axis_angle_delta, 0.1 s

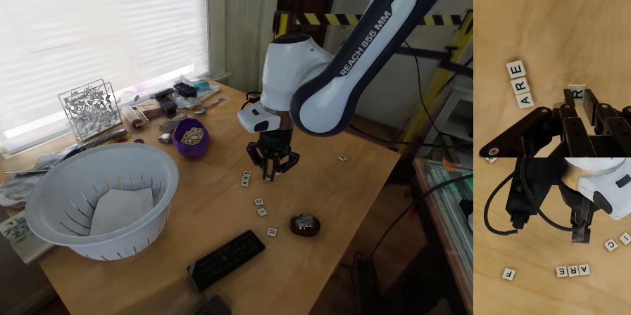R 517 -46 41, 2 0 -100, -99 11 -2, 17. Camera 478 464 516, 19 -75 -64, -97 -26 2

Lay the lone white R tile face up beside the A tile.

position: 3.3 2.0 0.1; rotation: 0.02 0.13 0.99 9.1; gripper: 0.0
